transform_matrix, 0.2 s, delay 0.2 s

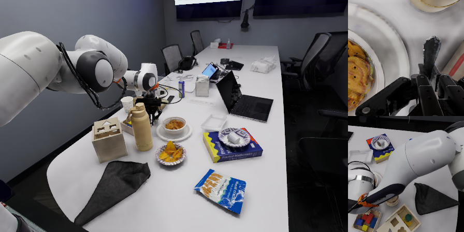R 728 102 65, -15 0 -99, -31 95 5, 12. Camera 22 -399 620, 77 38 -52, 41 -91 -6
matrix: -0.938 -0.313 -0.150 0.728 -0.317 0.949 0.001 0.102 0.142 0.048 -0.989 0.065; gripper: 0.012

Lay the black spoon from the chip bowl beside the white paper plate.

matrix: -0.941 -0.315 -0.127 0.737 -0.320 0.947 0.022 0.106 0.113 0.061 -0.992 0.046; gripper: 0.000
